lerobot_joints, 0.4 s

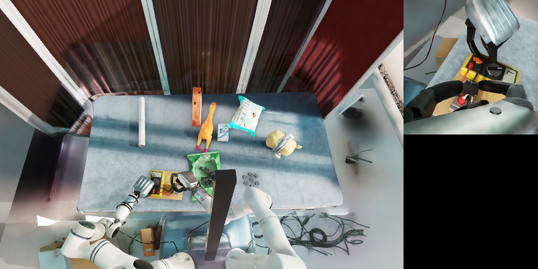R joints 81 -117 10 -79 -30 67 -4, 376 163 119, -15 81 -57, 94 29 18, 18, tips 5 97 110, -8 117 140, -16 79 91, -33 80 78, -49 78 65. L joints -31 -78 5 -78 89 53 7, 376 281 39, -2 -28 -96, 92 -39 9, 0, tips -13 100 107, 5 104 142, 11 79 90, 26 80 78, 42 87 67. Camera 51 23 1303, 45 -2 -89, -5 -100 -1
{"right_j1.pos": 81.0, "right_j2.pos": -116.5, "right_j3.pos": 10.1, "right_j4.pos": -79.4, "right_j5.pos": -30.0, "right_j6.pos": 67.0, "right_j7.pos": -4.4, "right_grip.pos": 17, "right_thumb_x.pos": 4.6, "right_thumb_y.pos": 97.4, "right_thumb_z.pos": 110.2, "right_index_x.pos": -7.7, "right_index_y.pos": 116.6, "right_index_z.pos": 140.4, "right_middle_x.pos": -16.3, "right_middle_y.pos": 79.3, "right_middle_z.pos": 91.2, "right_ring_x.pos": -32.7, "right_ring_y.pos": 80.0, "right_ring_z.pos": 77.5, "right_little_x.pos": -48.7, "right_little_y.pos": 78.4, "right_little_z.pos": 65.4, "left_j1.pos": -31.5, "left_j2.pos": -78.3, "left_j3.pos": 5.5, "left_j4.pos": -78.0, "left_j5.pos": 89.1, "left_j6.pos": 53.1, "left_j7.pos": 6.7, "left_grip.pos": 0, "left_thumb_x.pos": -13.4, "left_thumb_y.pos": 99.7, "left_thumb_z.pos": 106.8, "left_index_x.pos": 5.0, "left_index_y.pos": 103.8, "left_index_z.pos": 141.8, "left_middle_x.pos": 11.3, "left_middle_y.pos": 78.5, "left_middle_z.pos": 90.2, "left_ring_x.pos": 26.2, "left_ring_y.pos": 79.7, "left_ring_z.pos": 78.4, "left_little_x.pos": 41.5, "left_little_y.pos": 87.3, "left_little_z.pos": 66.7}

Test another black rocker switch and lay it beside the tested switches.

{"right_j1.pos": 78.3, "right_j2.pos": -111.2, "right_j3.pos": 5.3, "right_j4.pos": -88.9, "right_j5.pos": -33.1, "right_j6.pos": 73.7, "right_j7.pos": -8.1, "right_grip.pos": 0, "right_thumb_x.pos": 4.6, "right_thumb_y.pos": 97.4, "right_thumb_z.pos": 110.2, "right_index_x.pos": -7.7, "right_index_y.pos": 116.5, "right_index_z.pos": 140.4, "right_middle_x.pos": -16.3, "right_middle_y.pos": 79.3, "right_middle_z.pos": 91.2, "right_ring_x.pos": -32.7, "right_ring_y.pos": 80.0, "right_ring_z.pos": 77.5, "right_little_x.pos": -48.7, "right_little_y.pos": 78.5, "right_little_z.pos": 65.4, "left_j1.pos": -31.5, "left_j2.pos": -78.3, "left_j3.pos": 5.5, "left_j4.pos": -78.0, "left_j5.pos": 89.1, "left_j6.pos": 53.1, "left_j7.pos": 6.7, "left_grip.pos": 0, "left_thumb_x.pos": -13.4, "left_thumb_y.pos": 99.7, "left_thumb_z.pos": 107.1, "left_index_x.pos": 5.0, "left_index_y.pos": 103.5, "left_index_z.pos": 141.6, "left_middle_x.pos": 11.3, "left_middle_y.pos": 78.5, "left_middle_z.pos": 90.2, "left_ring_x.pos": 26.2, "left_ring_y.pos": 79.7, "left_ring_z.pos": 78.4, "left_little_x.pos": 41.5, "left_little_y.pos": 87.3, "left_little_z.pos": 66.7}
